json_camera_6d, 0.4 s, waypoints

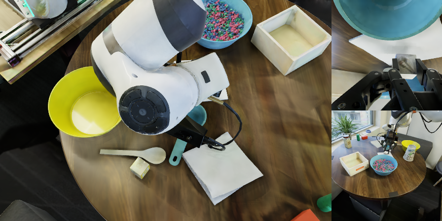R 81 -85 690, 32 -25 92, -89 -40 20, 30. Camera 615, 0 -45 -89
{"arm": {"position": [0.081, -0.085, 0.690], "rotation": [-0.313, 0.884, 0.347, -0.895, -0.397, 0.205], "gripper": 0.030}}

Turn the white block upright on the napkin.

{"arm": {"position": [0.081, -0.083, 0.693], "rotation": [-0.317, 0.883, 0.345, -0.891, -0.402, 0.209], "gripper": 0.000}}
